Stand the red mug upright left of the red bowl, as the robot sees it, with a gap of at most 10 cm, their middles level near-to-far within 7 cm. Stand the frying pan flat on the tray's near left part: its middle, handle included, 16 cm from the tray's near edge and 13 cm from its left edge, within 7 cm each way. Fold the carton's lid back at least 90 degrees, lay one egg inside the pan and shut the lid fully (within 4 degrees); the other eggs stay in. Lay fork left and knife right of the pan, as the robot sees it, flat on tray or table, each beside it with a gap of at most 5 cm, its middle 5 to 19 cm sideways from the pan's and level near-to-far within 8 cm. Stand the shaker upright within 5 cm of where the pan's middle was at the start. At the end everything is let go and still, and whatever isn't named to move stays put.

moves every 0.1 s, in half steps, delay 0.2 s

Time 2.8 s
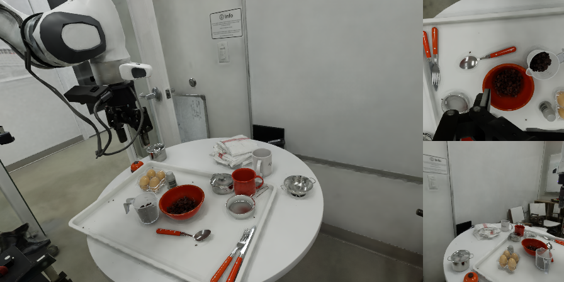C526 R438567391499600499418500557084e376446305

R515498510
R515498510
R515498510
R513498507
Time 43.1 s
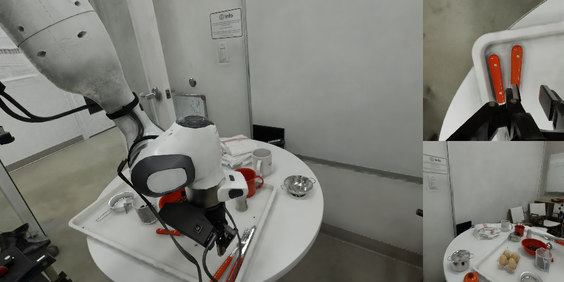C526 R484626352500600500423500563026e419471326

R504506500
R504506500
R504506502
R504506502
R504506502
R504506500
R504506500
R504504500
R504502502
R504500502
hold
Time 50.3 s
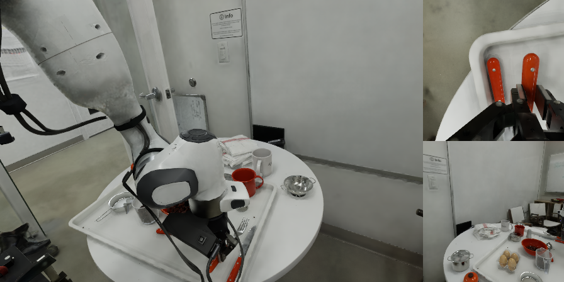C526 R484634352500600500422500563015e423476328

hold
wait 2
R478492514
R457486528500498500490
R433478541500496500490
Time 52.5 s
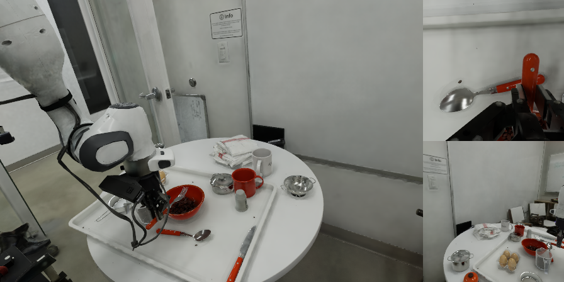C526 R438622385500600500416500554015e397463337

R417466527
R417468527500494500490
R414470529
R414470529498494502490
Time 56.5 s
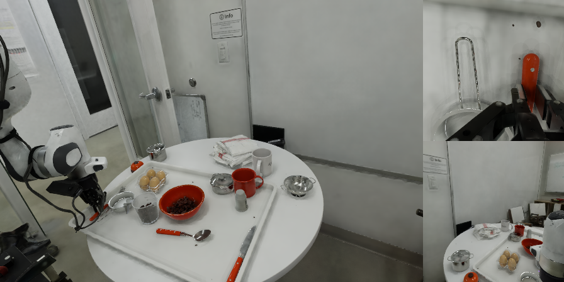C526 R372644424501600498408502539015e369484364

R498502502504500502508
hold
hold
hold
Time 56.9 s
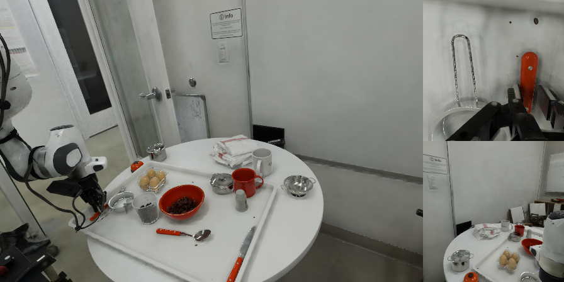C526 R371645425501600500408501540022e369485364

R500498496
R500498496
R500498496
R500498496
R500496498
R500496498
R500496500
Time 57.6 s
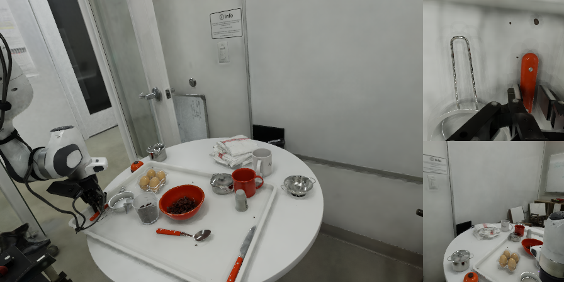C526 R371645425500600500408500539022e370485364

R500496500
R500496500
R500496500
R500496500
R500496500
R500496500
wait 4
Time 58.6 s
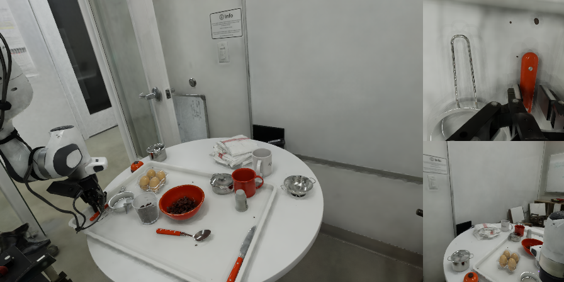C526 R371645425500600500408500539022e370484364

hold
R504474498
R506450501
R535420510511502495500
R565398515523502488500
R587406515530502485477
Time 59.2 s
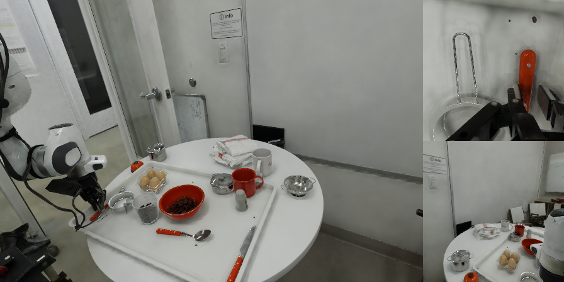C526 R372640426500600502408500539022e370481362

R591420512530502485477
R586440509528500485480
R583456515528500485490
R582466521528500485500
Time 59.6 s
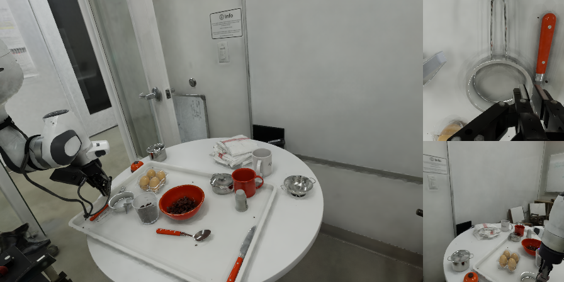C526 R387626430508598520409499541000e371474356

R578474522526500487500
R560482519519498490500
R552488518515498492500
R546492517515498492500
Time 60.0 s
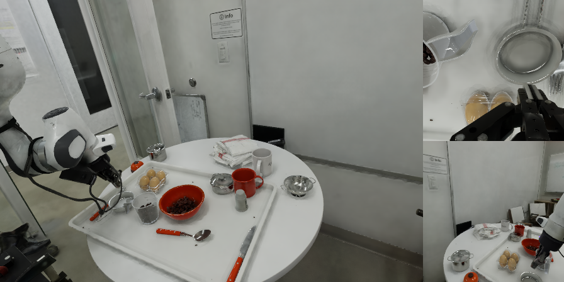C526 R397622432513594531409499541000e372472355

R546494519513498491500
R542498517511498493500
R537504516509500493500
R529508513507500495500
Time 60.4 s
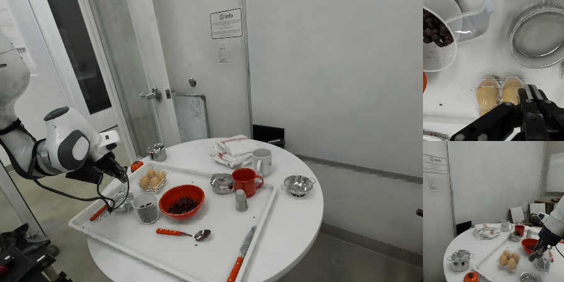C526 R402619434516592537409499541000e374472355

R525508513507498495500
R525508513507498495500
R527508513507498495500
R529508513507498495500
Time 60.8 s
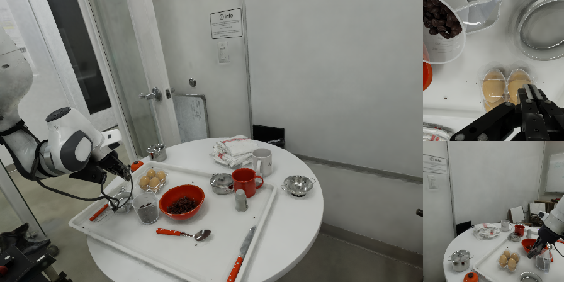C526 R405618435517590540409499542000e375473355

R527508513505498494500
R521510510504498496500
R515512510
R513512509
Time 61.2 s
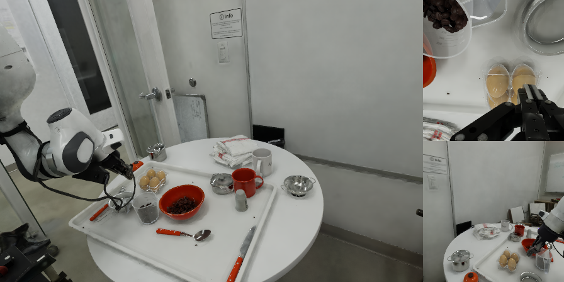C526 R407617435518589542409499542000e375473356

R511514509
R509512509
R507512509
R507508511
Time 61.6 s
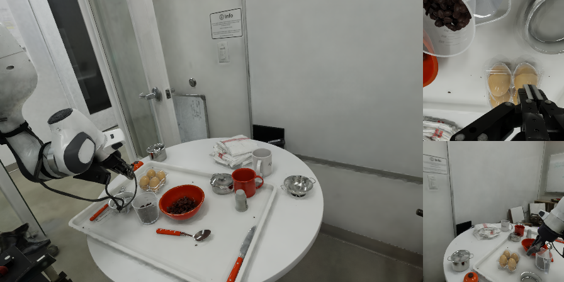C526 R408618435518589542409499541000e376474356

R507506511
R505502509
R504500504
hold
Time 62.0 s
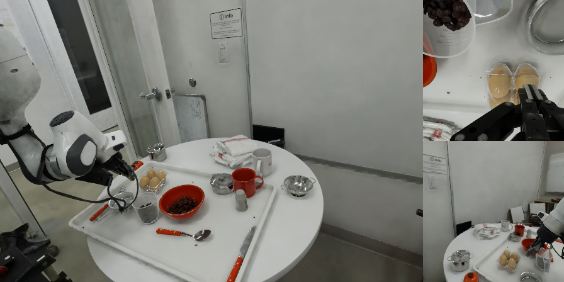C526 R409619436519588543409499541000e376475357

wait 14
R501490506
R503484512
R505514513
R503546510
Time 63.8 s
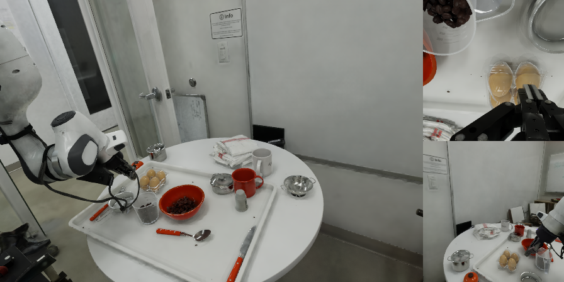C526 R409619437519588543409500541000e376476358

R503576508
R503572510
R502578514
R502574518
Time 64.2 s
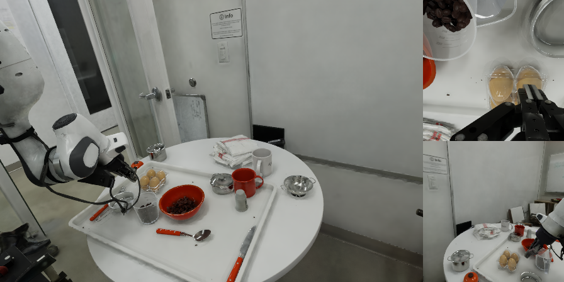C526 R409625436519589542408501540000e376480361

R502566520
R500562520
R500554520504506502500
R500544520504506502500
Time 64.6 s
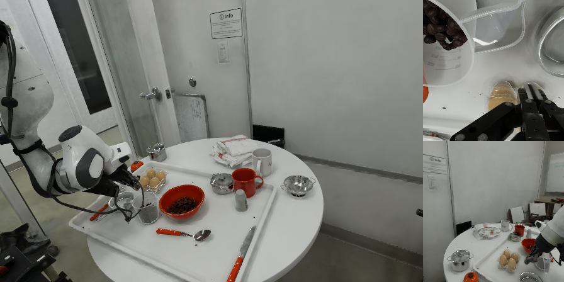C526 R410632436519589541408502539000e377486365

R501536524504506502500
R503530526504506502500
R503528526504506502500
R503520526504506504500
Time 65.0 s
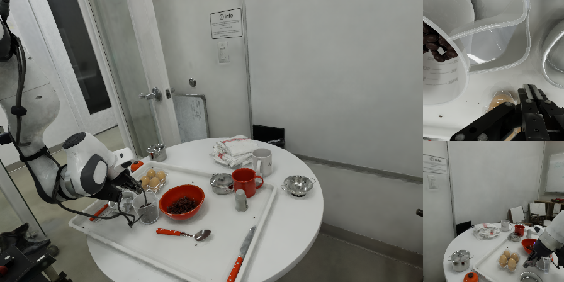C526 R410637437520589542408502538000e377491367

R505516527504508504500
R507510527504508504500
R504510523502508504500
R500512518502506504500
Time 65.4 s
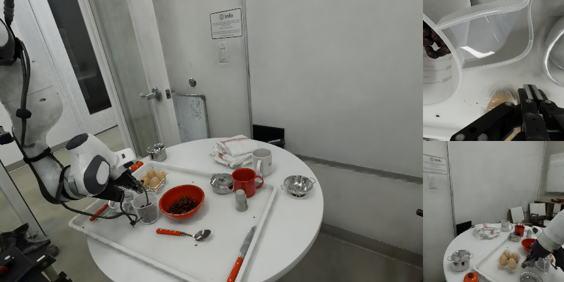C526 R411637439520588543408502538000e377492368

R499514512500506504500
R499516510500506504500
R497516508500506504500
R497516508500506504500
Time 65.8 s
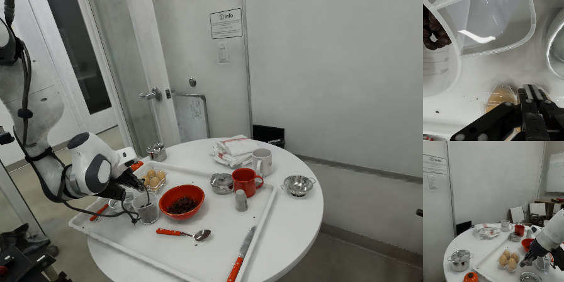C526 R411637441520588543408502539000e378493368

R499514508500506504500
R499512506498504504500
R502506504
hold
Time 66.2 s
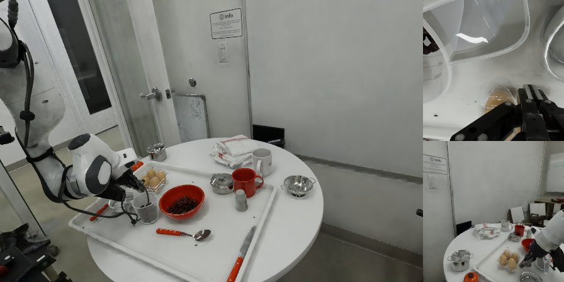C526 R411639441519588543409501540000e378493368

hold
hold
R498498496
R498498498
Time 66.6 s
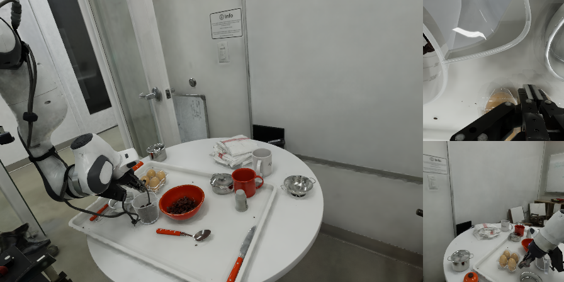C526 R411639442519589542409500541000e379493368

R498498498
R498498498
R498498498
R498498498
R498498498
R498498498
R498498498
R498498498
R498498498
R498498498
R498498498
R500486500
R502476502
R504466504
R504460504
R505456507
R505456507
R507458507
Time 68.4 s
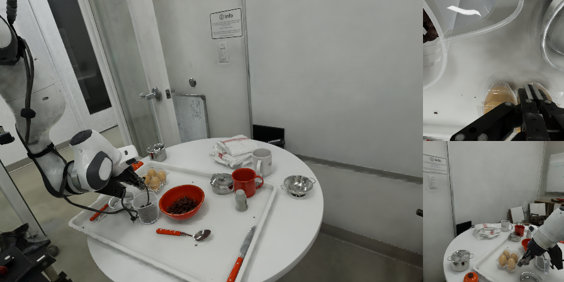C526 R411635443519589542409500542000e379491367

R509458509
R511458511
R515458514
R518456520
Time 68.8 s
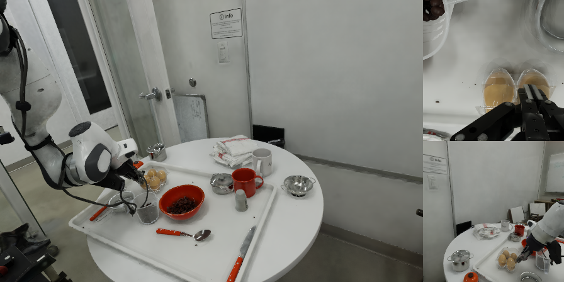C526 R412629446519589542409499542000e379486365

R521454526
R526452535
R527450545
R530454556494496501500
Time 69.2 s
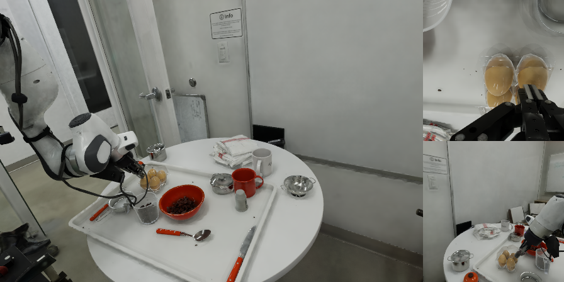C526 R413624449519589542410500543000e379483362

R532456562490496503500
R537460570483496506500
R540464575479496508500
R544474581477496510500
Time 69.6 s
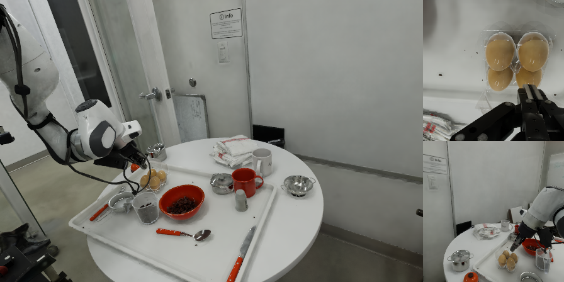C526 R417617455517591537410500543000e382480360

R545482587477496510500
R547498589477496510500
R547516591479496510500
R541534587483496508500
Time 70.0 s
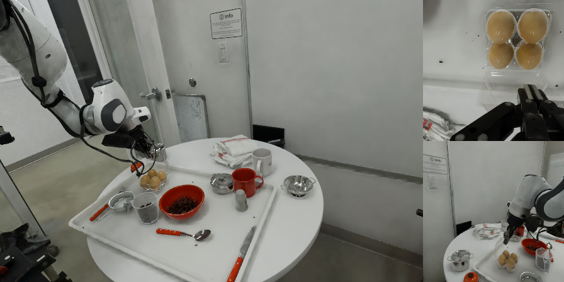C526 R421611464512596524410501543000e387482360

R538544580485498508500
R517540546489512509500
R500530516493526507500
R483522486495540508500
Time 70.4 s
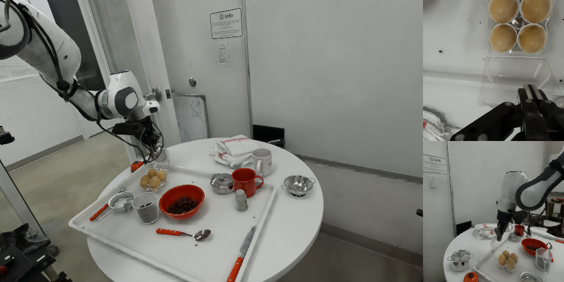C526 R425612472507599513410501543000e390489363

R472514465495548508500
R471510455493554505540
R475506447491556505540
R478504441491556505540
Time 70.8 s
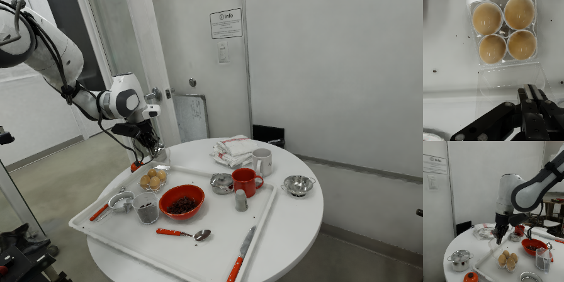C526 R420615469504599510421498561002e389491365

R478504439491556505539
R489502451494542501530
R491504455494536501521
R492504459496534502512
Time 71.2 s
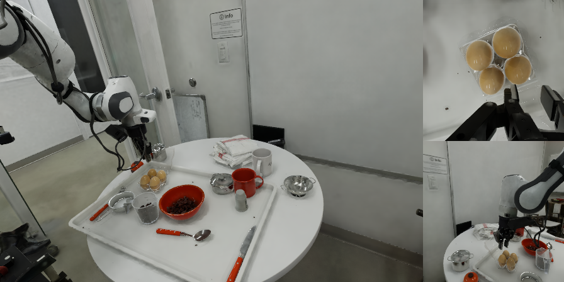C526 R415617462502600504440498580043e386488364

R492504461496532502500
R496502465496528500500
R501500476498520498500
R502500480498518498500
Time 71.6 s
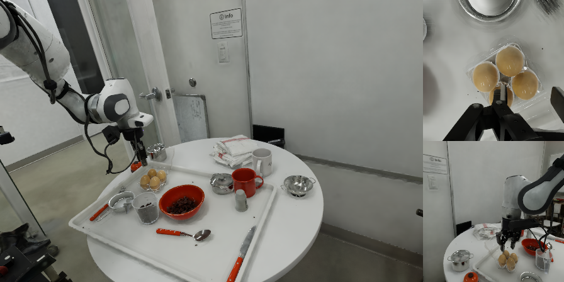C526 R412618457501600501452499588051e384486363

R502500482498518500500
R502502480498518500500
R504500482498514498500
R504500482498514498500
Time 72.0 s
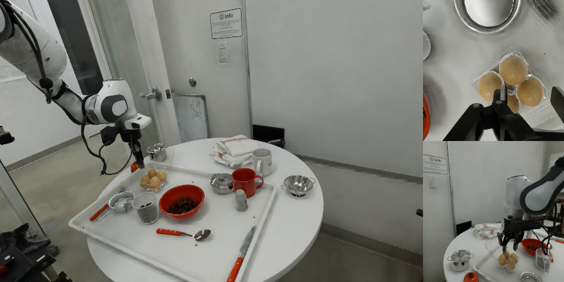C526 R411618456500600500457499590051e383485363

R502500482498516498500
R505498487500512498500
R507498491500510498500
R511498493500506498500
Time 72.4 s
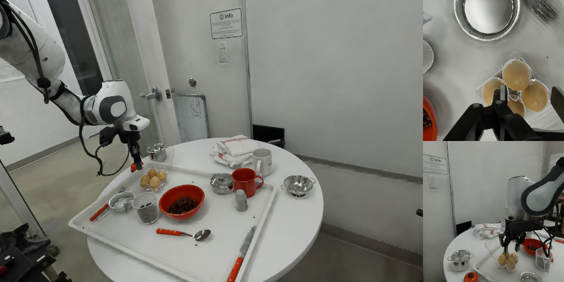C526 R410619454499600499462500593051e383484363

R513498495500506498500
R513498495
R511498495
R508498497
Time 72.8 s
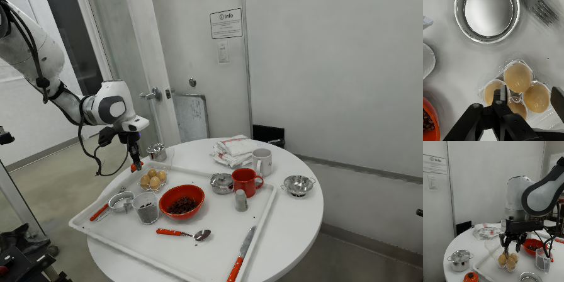C526 R410619453499600499464500593051e382484362

R504498498
hold
hold
hold
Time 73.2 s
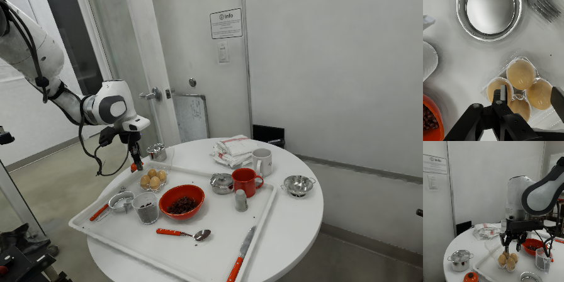C526 R411618453500600499465501594051e382483362

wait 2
R502528502
R500554502502502498500
R500574504502504498500
R501590508502506498500
R501584512
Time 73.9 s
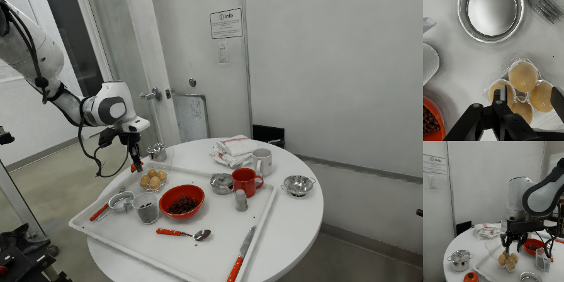C526 R411621452500600499466501594051e382485363

R502568516
R503552525
R503542526
R503532526
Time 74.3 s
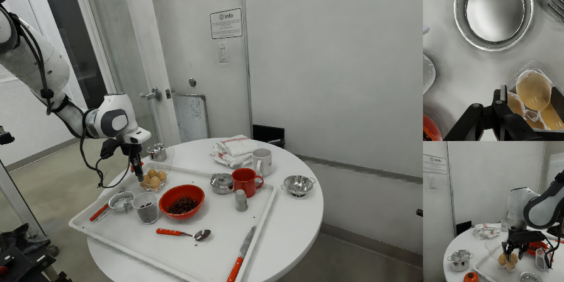C526 R410631450500600498468502595051e382489366

R503526526
R503522525
R501520524
R502518522
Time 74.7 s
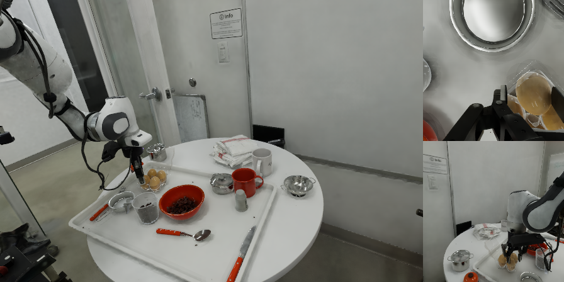C526 R411632450500600498468502595051e382491367

R502518522
R502518518504500500460
R501514514502500500460
R499508508502500502460
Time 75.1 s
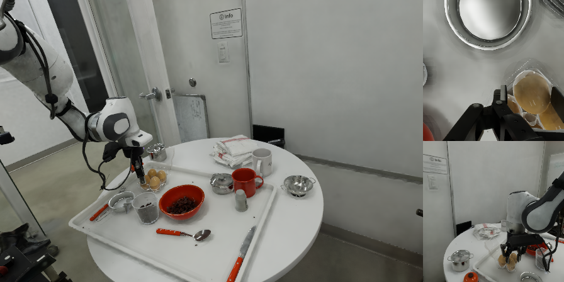C526 R411634452501600499468501595048e382492367

R500502504502500502462
R498502500500500502462
R498502498500498502462
hold
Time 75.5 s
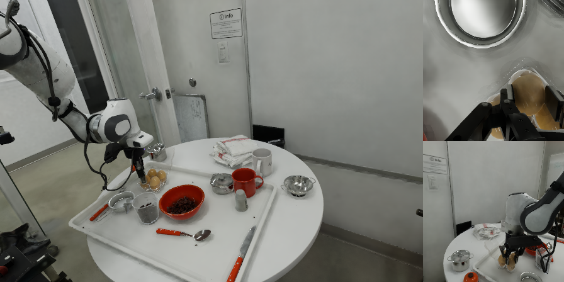C526 R411635453501600500468500595037e383494368

hold
hold
hold
R498476498
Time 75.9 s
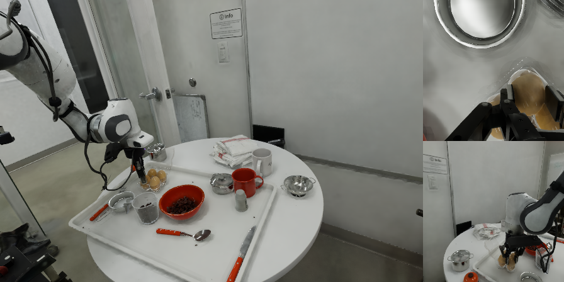C526 R411635453500600500468500595037e383494368

R498450498
R498422498
R501396494
R499394488
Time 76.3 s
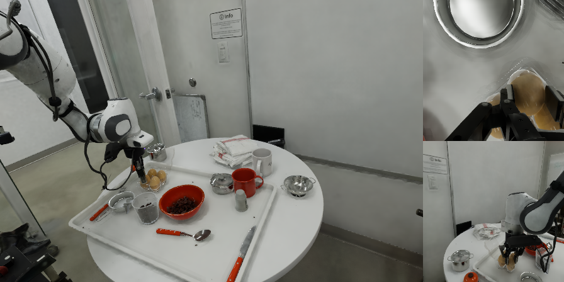C526 R411631455500600501468499595037e383492367

R498404478
R499430470494500499490
R500454466494500497490
R502472466492500497490
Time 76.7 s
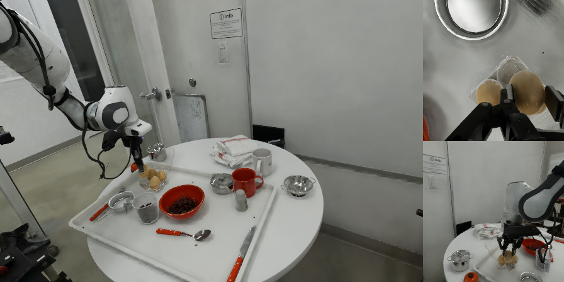C526 R411622457499600503468497595037e383488365

R501478468492500497490
R501478472492500497490
R503476474494498497490
R502476478
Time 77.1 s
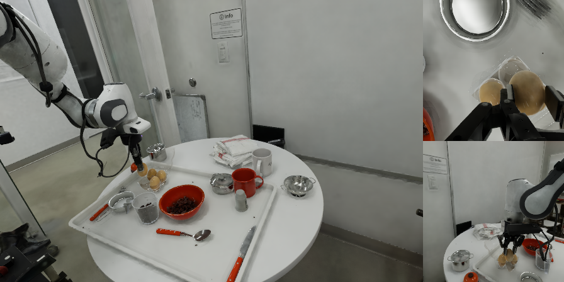C526 R410621455499600502468498595037e382485363

R502480482
R501486488
R501496494
hold
